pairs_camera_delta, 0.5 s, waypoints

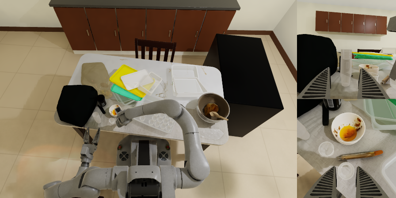R -214 187 1370, -21 23 95, 86 -43 29, 53. L -415 230 1304, 9 -89 44, 100 9 -3, 75. Camera 1322, 3 -52 -85

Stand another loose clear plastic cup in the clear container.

R: position x=-2 y=+2 z=+7 grip=-1 | L: position x=+0 y=+0 z=+0 rotation rx=-0.1 ry=+0.0 rz=+0.0 grip=+1
